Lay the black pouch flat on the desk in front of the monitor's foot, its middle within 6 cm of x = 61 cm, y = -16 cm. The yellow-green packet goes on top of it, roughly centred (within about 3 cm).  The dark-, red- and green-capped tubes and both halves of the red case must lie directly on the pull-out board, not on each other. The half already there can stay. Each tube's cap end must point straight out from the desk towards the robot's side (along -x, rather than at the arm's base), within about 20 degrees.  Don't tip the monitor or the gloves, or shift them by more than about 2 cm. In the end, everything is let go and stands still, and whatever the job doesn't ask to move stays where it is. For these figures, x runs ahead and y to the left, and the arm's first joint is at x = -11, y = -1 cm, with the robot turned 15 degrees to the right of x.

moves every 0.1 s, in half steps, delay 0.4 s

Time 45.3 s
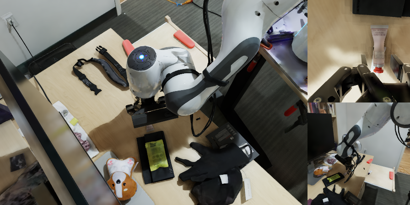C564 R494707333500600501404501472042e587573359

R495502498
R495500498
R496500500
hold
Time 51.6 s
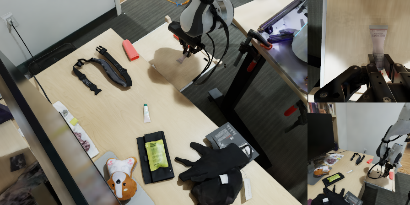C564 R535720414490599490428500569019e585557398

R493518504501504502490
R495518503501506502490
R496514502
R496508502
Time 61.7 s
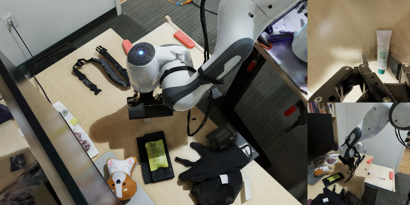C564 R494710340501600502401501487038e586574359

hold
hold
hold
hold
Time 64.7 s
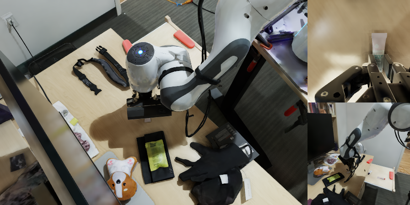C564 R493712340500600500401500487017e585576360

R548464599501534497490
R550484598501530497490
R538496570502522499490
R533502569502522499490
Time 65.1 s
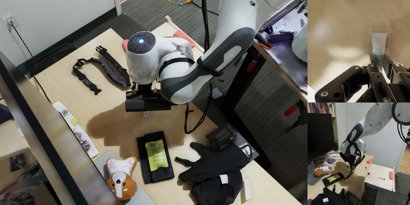C564 R493704344499600500400499494017e587570362

R529502571500524500490
R530502581500528500490
R521498568500524500490
R521498572501524502490
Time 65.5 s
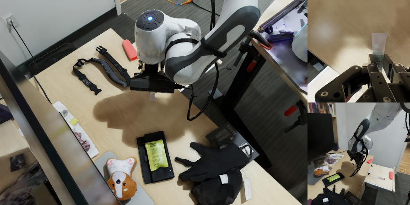C564 R500702358500600500400500506017e590562365

R521498572499524503490
R525500581499526503490
R520498566498522501490
R519496569500522500490
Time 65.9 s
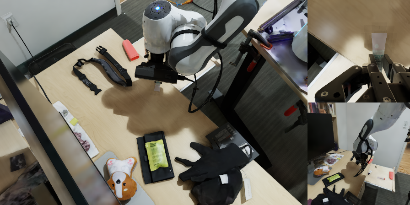C564 R505703370501600500401501517017e591560368

R518496571498522501490
R520498579499524503490
R515496564499520503490
R515498569499520503490
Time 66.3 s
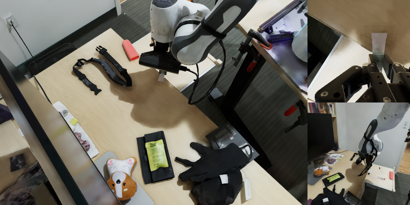C564 R509704381501600500404501527017e591557371

R516496572498520501490
R519498582498522501490
R512496568498518501490
R511500571499518503490
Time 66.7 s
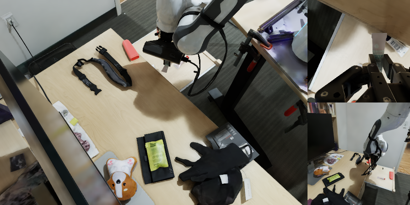C564 R514705392501600501407501538017e591556375

R511504571499520503490
R516510580499522503490
R508508565499518503490
R504526561499520503490
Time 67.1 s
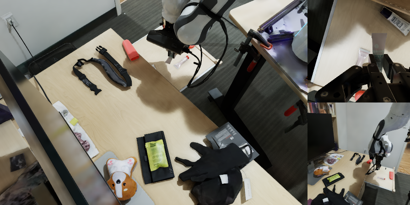C564 R518706403501600500412501547017e590555379

R501546555499524503490
R499562552501528502490
R495562543501522502490
R486566530503518501490
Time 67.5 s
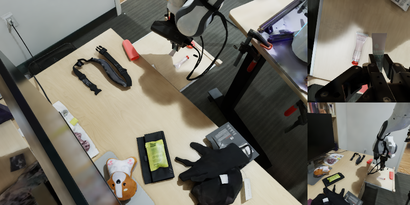C564 R523708414501600500418501557017e589555383

R477566516501512502490
R468562507499510503490
R467558506499510503490
R465552506499508503490
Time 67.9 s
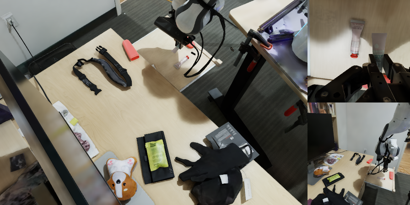C564 R527714420501600500425501566017e586558386

R466546508499508503490
R466540508499506503490
R468538507499506503490
R467536506499506503490
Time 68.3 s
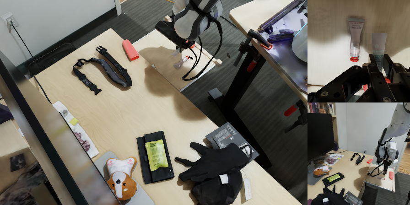C564 R528720421501600500428501570017e583562386

R469536505499506503490
R469532505
R471526504
R471522504
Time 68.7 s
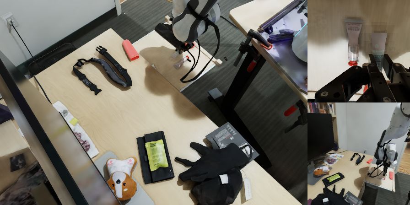C564 R527724422501600500430501571017e581566387

R471518504
R471516504
R471516504
R476516505
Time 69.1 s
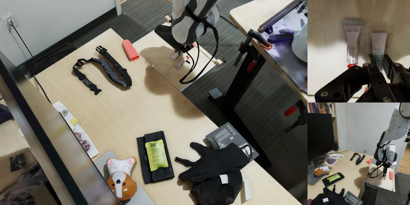C564 R527726422501600500431501572017e579567387

R484514504
R492508502
R497504499
hold
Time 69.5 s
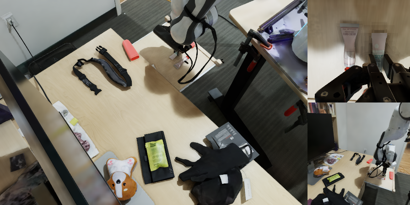C564 R525727422500600500431500572017e579569387

R501496497
R504494498
R504494498
R504494498
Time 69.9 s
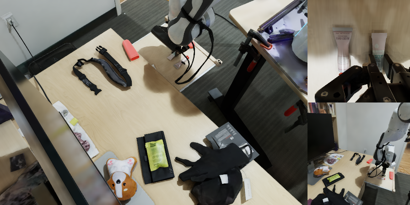C564 R523729423500600500432500573017e578571388

R504494498
R504494498
R504494498
R504494498
R504494498500500500519
R504494498500500500519
R504496498500500500519
R504496500501500497510
R504498500
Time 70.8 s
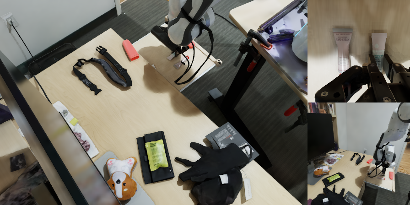C564 R523729422500600500432500573017e578571388

R504500500
hold
hold
hold
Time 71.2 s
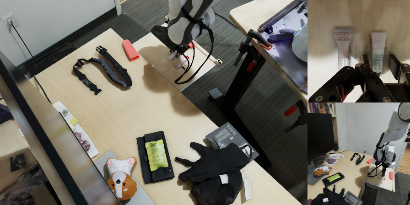C564 R523729422500600500432500573036e578570388

hold
hold
hold
R497478499
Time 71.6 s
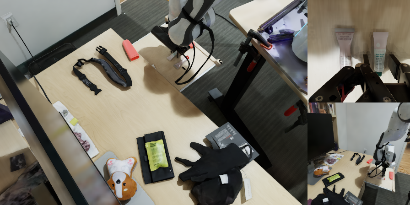C564 R524729422500600500432500573035e578570387

R497456499
R492432497499484503500
R487416493498468501500
R478406488498454501500
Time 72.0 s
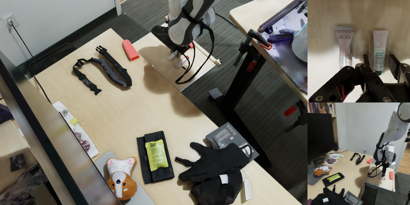C564 R524728422501600500432500573035e578570387

R471400488498448501500
R461404486496444502500
R454408485496442502500
R448422486498442501500
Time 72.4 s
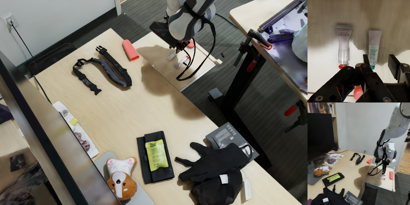C564 R522721423501600501426500567035e581565386

R437434487498440501500
R426448486498440501500
R417460486498440501500
R405472485498440501500
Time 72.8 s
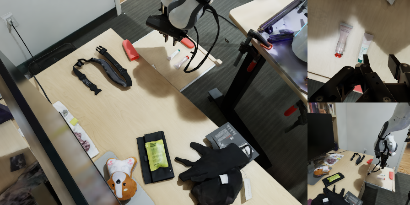C564 R516706421501600501411500546035e586557387

R397480487498442501500
R416496493498456501500
R411510493498458501500
R404520492498454501500
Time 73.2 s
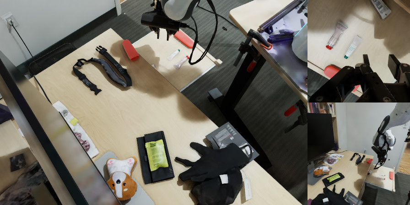C564 R507697418501600500402501519035e588554387

R416522493498462501500
R412524491498460501500
R415524492498460501500
R417522491498460501500
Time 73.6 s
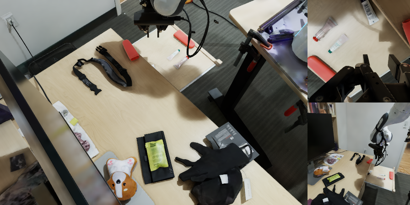C564 R497692416501600501400501496035e587556388

R434522493498472501500
R441522494496474502500
R445522494496476502500
R449522492496478502500
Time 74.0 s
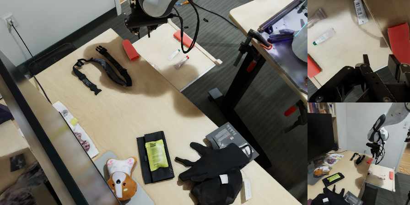C564 R487692414501600501402501478035e583561389

R452522493496480502500
R456522493496480502500
R458522492496482502500
R461522493496482502500
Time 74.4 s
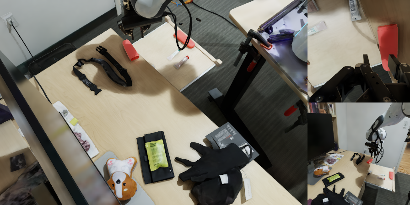C564 R481692414501600502405501468035e580565390

R461520493496482500500
R466520495496486500500
R470522495496490500500
R476522497496492502500
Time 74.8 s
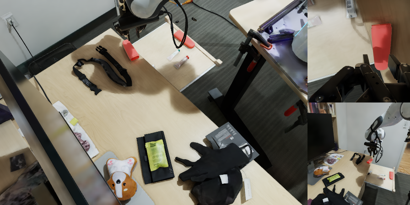C564 R477692413501600502408501461035e579568390

R479522495496492502500
R482522496496494502500
R484522495496494502500
R485520497496494502500
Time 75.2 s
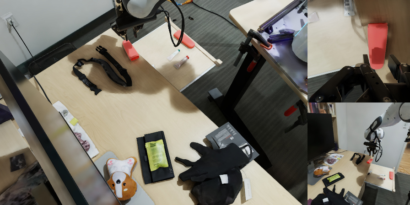C564 R475692413501600502409502458035e578570391

R488514499
R491508500
R495500498
R498496496
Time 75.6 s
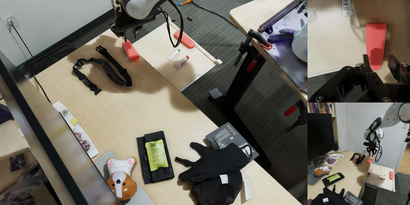C564 R474693412501600501410501456035e577572392

R500496496
R503498496
R504498498
R504498498
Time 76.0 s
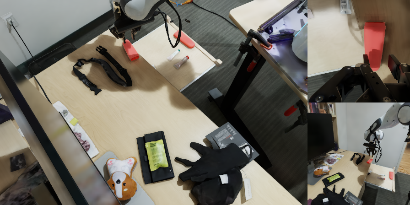C564 R472695413501600500411501454035e576574393

R504498498
R504498498
R504498498
R504498498
R504526500500500500527
R504548500500500500527
R504562500500498500524
R501556502500498500515
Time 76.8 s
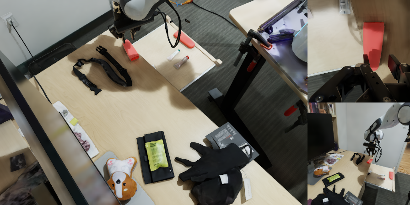C564 R472695412500600500411500454035e576574392

R496552502500498500505
R495544503
R490540503
R487536502
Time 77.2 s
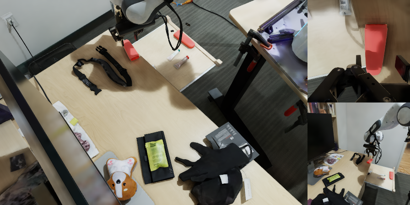C564 R473700412501600500411501454059e575575392

R486532503
R486530503
R486528503
R486528503
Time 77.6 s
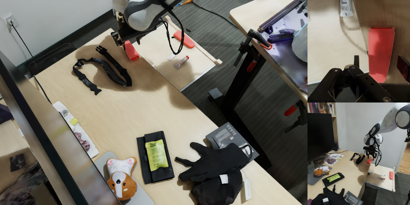C564 R474705412501600501411501454062e574578392

R486528503
R484522504
R484516504
R485512501
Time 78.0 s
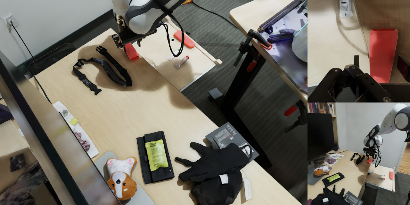C564 R475709412501600501411501454062e573580392

R485510501
R487510502
R490510503
R493508504
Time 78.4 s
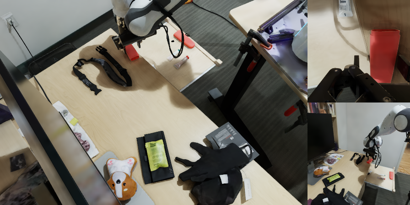C564 R474711412501600501411501454062e573582392

R496504502
hold
R501498497
R503496496
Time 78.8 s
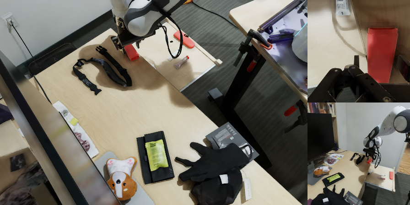C564 R473711413500600501411500454062e572583393

R504496498
R506498499
R506498499
R506498499
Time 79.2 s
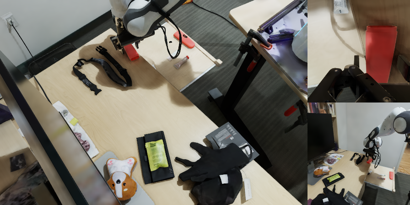C564 R472712413500600500411500454062e572584393

R504498500
R504498500
R502496499
hold
R502496499500500500460
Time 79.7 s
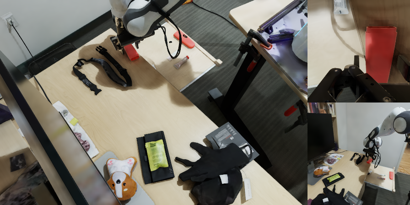C564 R472712413500600500411500454062e572584393

R502496499500500500460
R502496499500500500460
R502496499500500500460
R502496499500500500461
R502498499500500500463
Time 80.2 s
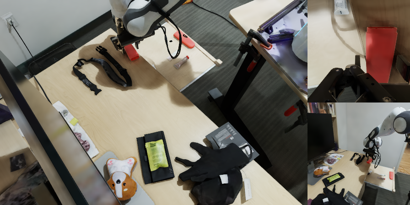C564 R472712412500600500411500454054e572584393

R503498501500500500463
R503498501500500500463
hold
hold
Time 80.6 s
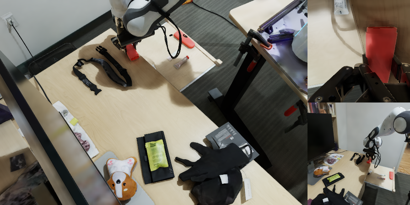C564 R472712412500600500411500454038e572584393

hold
hold
hold
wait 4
R507474505500494500490
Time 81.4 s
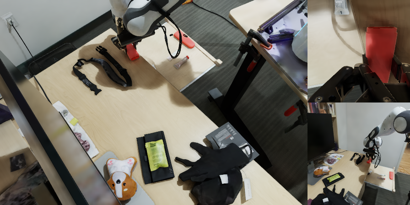C564 R473712413500600500411500454038e572584393

R517448512500486500490
R540450529500480500490
R561458545500476500490
R580476556500474500490
R567490549501480502490
R567502549501480502490
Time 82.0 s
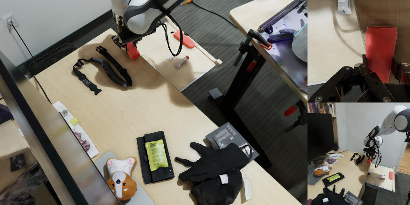C564 R473709413500600500413500450038e573581394

R566512547502478504490
R570518550502476504490
R556514539500480504490
R548528536500476504490
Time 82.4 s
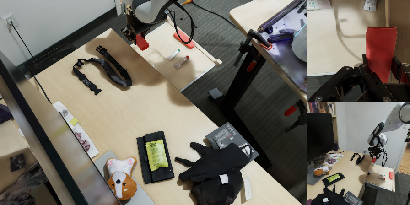C564 R483705421502600499419501441038e576572396

R540542534500470504490
R537556533500468504490
R525550528502474504490
R509554522502478504490
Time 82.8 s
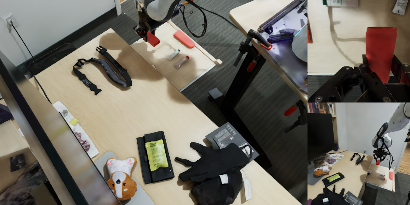C564 R494708428502600500426501433038e578568399

R492556515503482505490
R483558511503486505490
R480558510503488505490
R477552512503490505490
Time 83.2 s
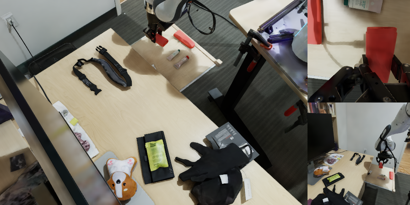C564 R502714431502600499436501424038e578568402

R472544512503492505490
R469538514503492505490
R469536514503492505490
R469536514503494505490
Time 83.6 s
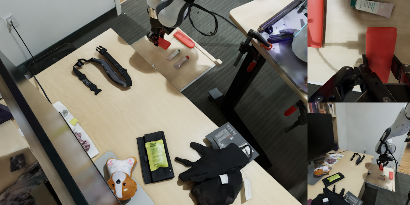C564 R504721431502600499441500420038e577571404

R471536513502494504490
R471534513502494504490
R469528514503496505490
R469522514503496505490
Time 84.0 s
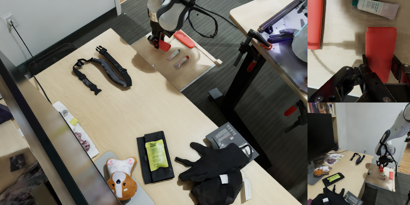C564 R504724431502600499443501418038e576573404

R471518513501498506490
R471516513
R472516512
R477516512
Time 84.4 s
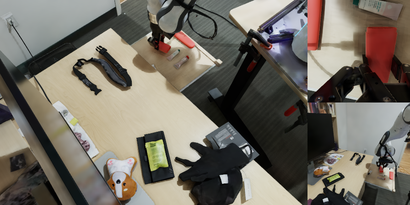C564 R504726431502600499444501417038e575575405

R484514508
R490508503
R495502498
R498498496
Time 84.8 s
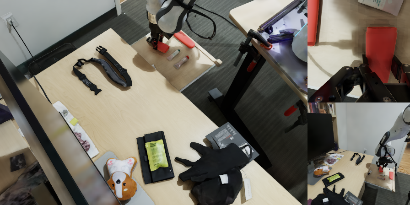C564 R502727432501600499445500416038e575576406

R501496497
R504496498
R504496500
R504496500
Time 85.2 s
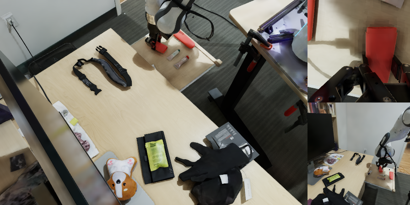C564 R500729433500600500446499416038e574579407

R504496500
R504496500
R504496500
R504496500
